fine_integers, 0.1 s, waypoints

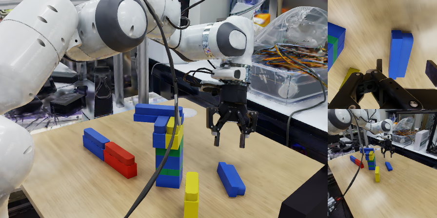R 644 195 90, -27 -32 -91, 92 -35 -15, 67. Camera 17 -595 597, 44 82 -38, 88 -47 0
64401,19474,9048,24173,17211,-6340,6741

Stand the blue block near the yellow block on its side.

63998,19032,6846,24113,17205,-6356,6781
